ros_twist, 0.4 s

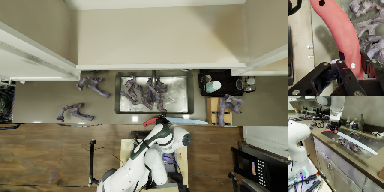R 332 -6 135, 21 41 -89, 98 -3 22, 31. Camera 420 54 1150, 9 6 -99, 5 -100 -6

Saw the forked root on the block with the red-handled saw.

twist: {linear: {x: 0.004, y: 0.003, z: -0.145}, angular: {x: -0.01, y: 0.37, z: 0.00}}
gripper: {position: 0.000}
